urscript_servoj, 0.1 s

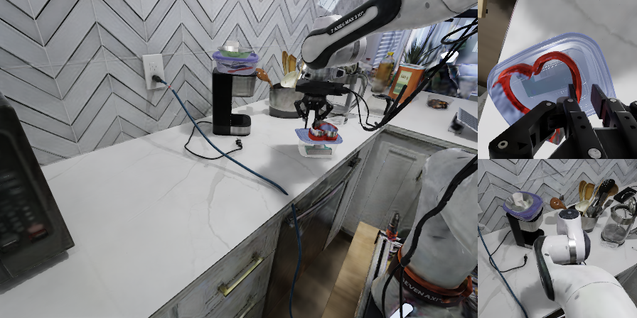R joints 20 -7 -54 -125 -8 120 43, 415 -302 109, -5 0 -100, 96 28 -5, 24. Camera 150 513 458, 49 -69 -53, -80 -60 5
servoj([0.3526, -0.1185, -0.9501, -2.1862, -0.1399, 2.0980, 0.7564])
rq_move(187)

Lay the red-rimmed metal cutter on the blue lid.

servoj([0.3476, -0.1287, -0.9437, -2.1885, -0.1426, 2.0951, 0.7591])
rq_move(186)
